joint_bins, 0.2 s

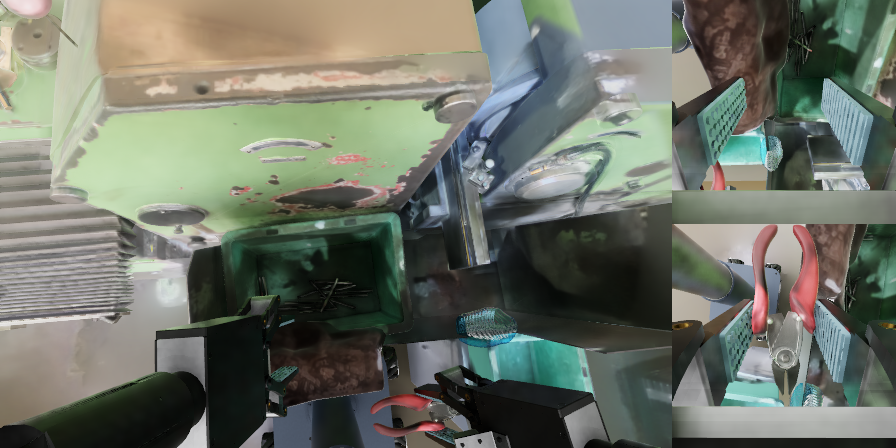R joints 35 59 -82 132 98 -37, 302 -106 563, -7 31 -95, 99 14 -3, 41. L joints -35 79 -55 55 -102 37, 398 71 577, 1 -25 -97, 100 1 1, 53. Camera 459 26 1037, 18 -6 -98, -8 -100 5

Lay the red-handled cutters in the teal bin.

126 89 99 132 139 112 0 145 151 166 152 123 150 100
